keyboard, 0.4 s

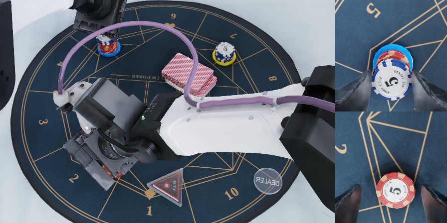R -105 705 367, -47 81 35, 62 2 79, 62. L -131 678 660, 15 82 56, 96 2 -29, 39. Camera 731, 0 83 56, 100 0 0

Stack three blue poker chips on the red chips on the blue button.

R> f4 x1 L> d1 f5 s1 x39
